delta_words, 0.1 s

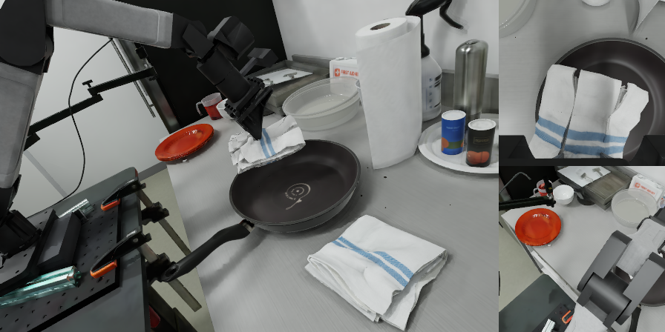R -88 276 592, 36 92 13, 37 -1 -93, 39. Camera 445, -18 51 84, 94 33 0

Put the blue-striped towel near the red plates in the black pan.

R right 42 down 14 near 38 tipright 1 close 39
